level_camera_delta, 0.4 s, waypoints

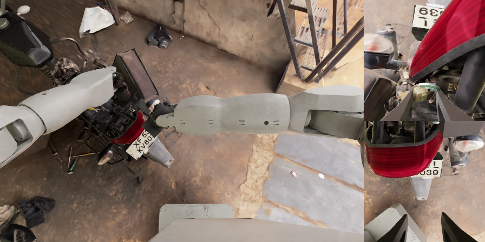R -134 658 307, -35 90 27, 60 0 80, 38. L -270 762 449, 8 100 -6, -51 -1 -86, 27. Base. Camera 1601, -2 90 44, 100 3 0

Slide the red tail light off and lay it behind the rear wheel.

R499501497499499501499 L483469503500500500501
